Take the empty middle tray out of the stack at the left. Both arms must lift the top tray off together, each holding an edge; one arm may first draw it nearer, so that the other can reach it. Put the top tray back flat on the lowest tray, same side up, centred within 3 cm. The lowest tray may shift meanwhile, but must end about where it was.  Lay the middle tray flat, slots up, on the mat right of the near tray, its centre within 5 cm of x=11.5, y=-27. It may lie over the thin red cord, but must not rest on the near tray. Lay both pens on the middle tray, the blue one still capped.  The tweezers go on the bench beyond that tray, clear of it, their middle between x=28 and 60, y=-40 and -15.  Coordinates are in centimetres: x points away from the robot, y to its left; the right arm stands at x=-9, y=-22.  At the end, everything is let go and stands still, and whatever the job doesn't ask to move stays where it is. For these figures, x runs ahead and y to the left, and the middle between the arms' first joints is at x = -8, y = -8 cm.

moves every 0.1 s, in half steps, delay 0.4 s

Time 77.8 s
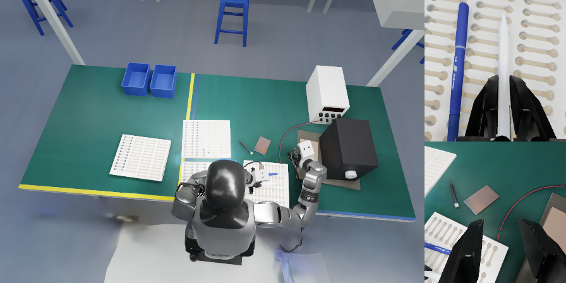C563 R592751366470556577593500536036e591742297 L565789341564577503508498400010e495751332

L510488503504502495491
L508490502
L508490502
L506492501
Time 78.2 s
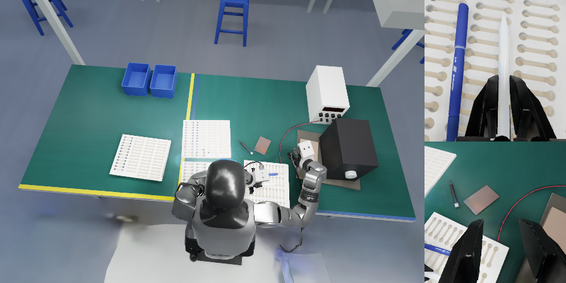C563 R592751366470556577593500536036e591742297 L566789341565576503507497400010e495751332

L504494500
L503496499
hold
hold
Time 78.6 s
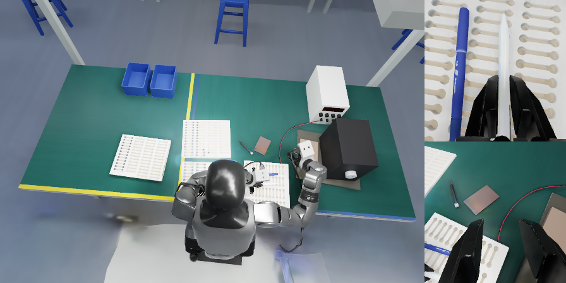C563 R592751366470556577593500536036e591742297 L566788341566575503507498400010e495751332

hold
hold
L500500500500500500521
L500500500500500500521
L500500500500500500516
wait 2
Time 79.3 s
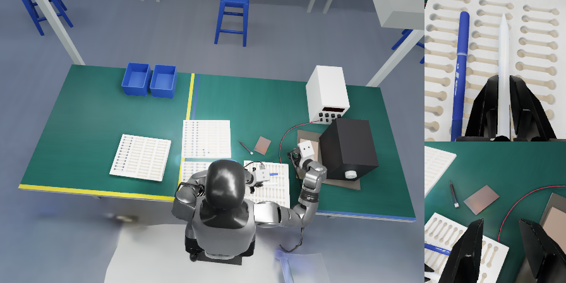C563 R592751366470556577593500536036e591742297 L567788341566575503506499400012e495751332

hold
hold
L500496500
L500492500
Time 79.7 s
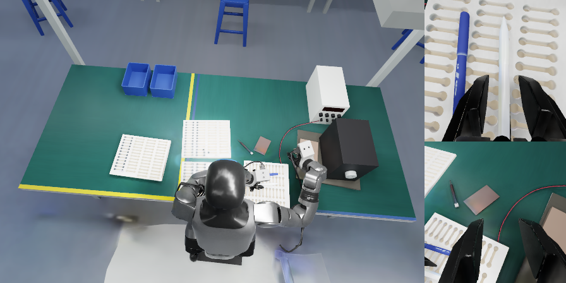C563 R592751366470556577593500536036e591742297 L567788341566575503506499400030e495751332

L495474502499500497500
L488458503498500495500
L459438516498500481500
L432426529500498469500
L411418537499500455500
L414408531500504445500
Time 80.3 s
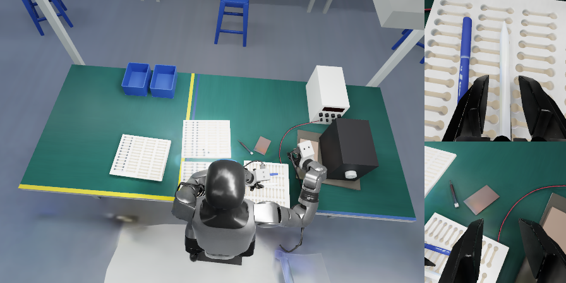C563 R592751366470556577593500536036e591742297 L566785342567574504506500400030e493751333

L432420525502504454500
L454434518502504463500
L480460510502502479500
L488484506498500490500
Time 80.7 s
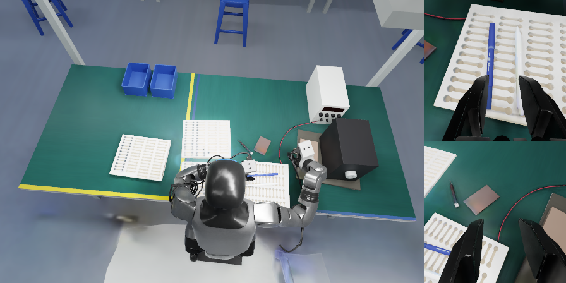C563 R592751366470556577593500536036e591742297 L553774348579561506508499400030e478751334

L497494501
hold
hold
hold
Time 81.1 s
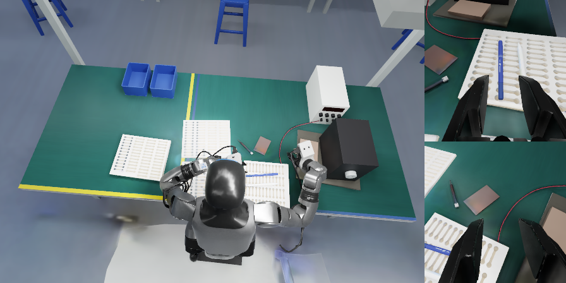C563 R592751366470556577593500536036e591742297 L545765352589545505507499400030e465750331

hold
hold
hold
hold
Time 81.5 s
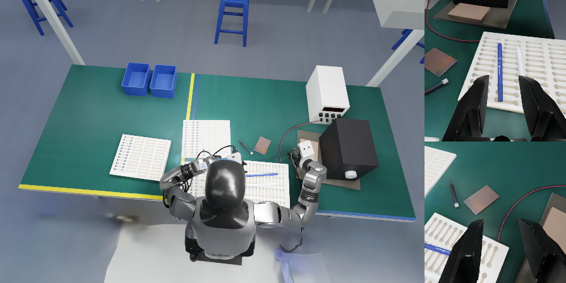C563 R592751366470556577593500536036e591742297 L545764351590544505506499400030e465750331

hold
hold
hold
hold
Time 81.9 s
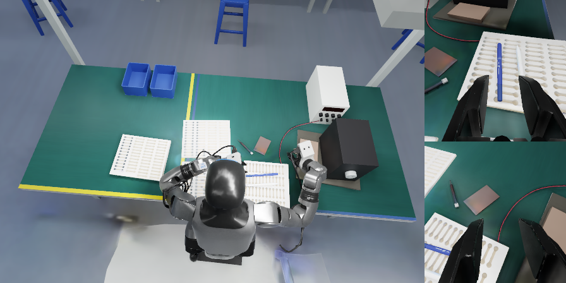C563 R592751366470556577593500536036e591742297 L545764351590544505506498400030e465750330

hold
hold
hold
hold
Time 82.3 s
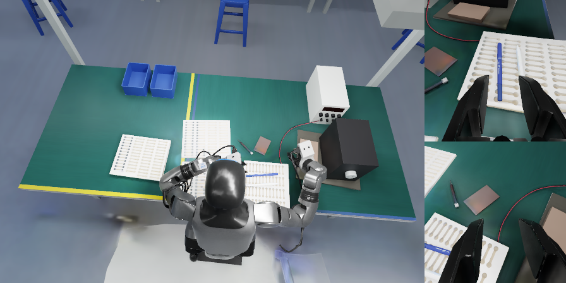C563 R592751366470556577593500536036e591742297 L545764351590544505506498400030e465750330

hold
hold
hold
hold
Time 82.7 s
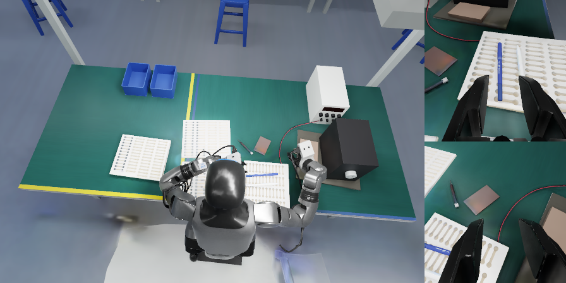C563 R592751366470556577593500536036e591742297 L545764351590544505506498400030e465750330

done
